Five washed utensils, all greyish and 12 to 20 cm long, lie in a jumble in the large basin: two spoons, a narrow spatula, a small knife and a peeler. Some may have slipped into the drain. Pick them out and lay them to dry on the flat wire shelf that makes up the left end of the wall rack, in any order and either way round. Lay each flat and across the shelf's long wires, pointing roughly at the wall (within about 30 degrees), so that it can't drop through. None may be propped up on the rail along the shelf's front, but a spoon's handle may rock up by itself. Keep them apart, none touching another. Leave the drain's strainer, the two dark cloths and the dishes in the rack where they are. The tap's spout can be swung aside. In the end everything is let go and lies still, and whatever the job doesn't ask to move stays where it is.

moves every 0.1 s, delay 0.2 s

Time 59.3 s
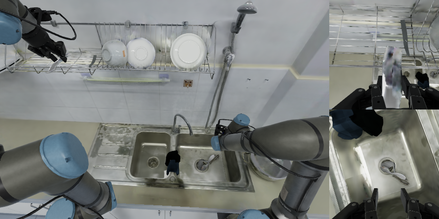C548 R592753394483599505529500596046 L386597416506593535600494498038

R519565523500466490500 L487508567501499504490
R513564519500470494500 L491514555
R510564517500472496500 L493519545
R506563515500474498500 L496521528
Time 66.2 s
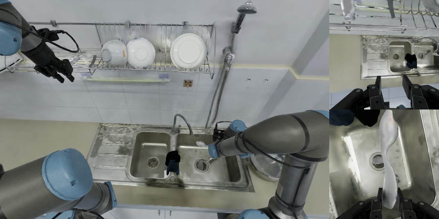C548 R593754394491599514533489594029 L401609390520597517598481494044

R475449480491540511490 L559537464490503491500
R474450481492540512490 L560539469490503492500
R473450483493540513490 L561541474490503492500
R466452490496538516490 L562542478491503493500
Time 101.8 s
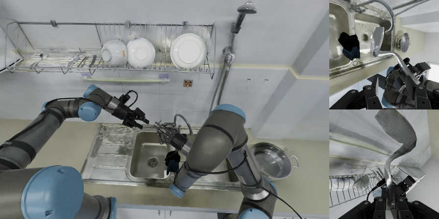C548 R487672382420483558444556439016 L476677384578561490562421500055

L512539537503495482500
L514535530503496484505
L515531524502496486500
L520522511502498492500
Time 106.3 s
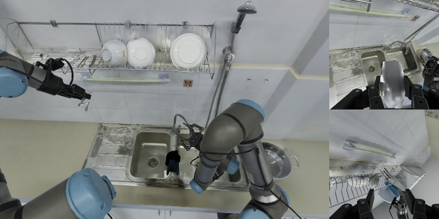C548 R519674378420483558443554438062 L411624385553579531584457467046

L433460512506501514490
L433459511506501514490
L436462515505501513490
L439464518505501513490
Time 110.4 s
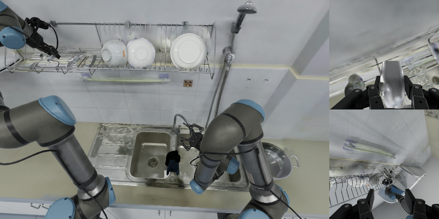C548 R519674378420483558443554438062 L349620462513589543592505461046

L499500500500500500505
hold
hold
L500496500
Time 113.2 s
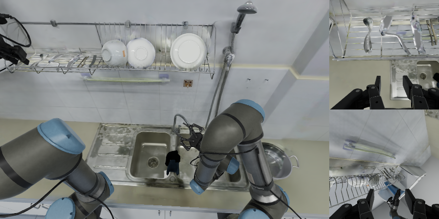C548 R519674378420483558443554438062 L349595407501591542600501496045

hold
hold
hold
hold
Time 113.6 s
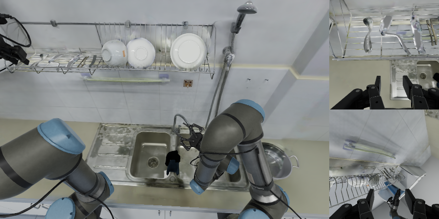C548 R519674378420483558443554438062 L349595407501591542600501496045

hold
hold
hold
hold
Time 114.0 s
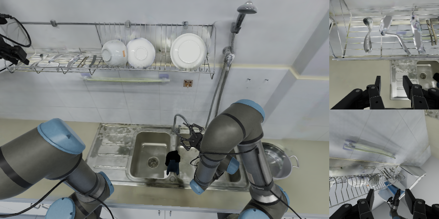C548 R519674378420483558443554438062 L349596407501591542600501496045

hold
hold
hold
hold
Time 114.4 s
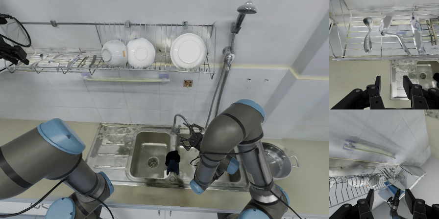C548 R519674378420483558443554438062 L349596407501591542600501496045

done
